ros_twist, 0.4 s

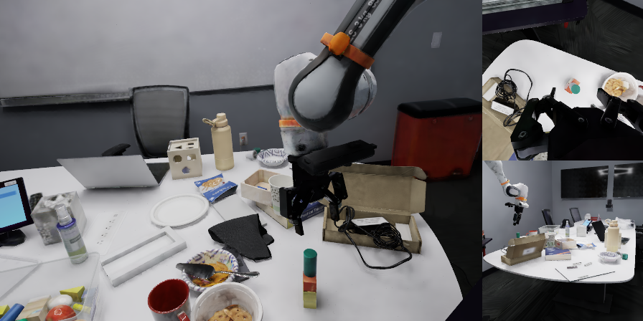R 362 200 213, -25 3 -97, 16 99 -1, 88. Camera 21 593 607, 77 -49 -41, -56 -82 -8

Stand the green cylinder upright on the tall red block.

twist: {linear: {x: 0.001, y: -0.001, z: 0.000}, angular: {x: 0.00, y: 0.00, z: 0.00}}
gripper: {position: 0.088}
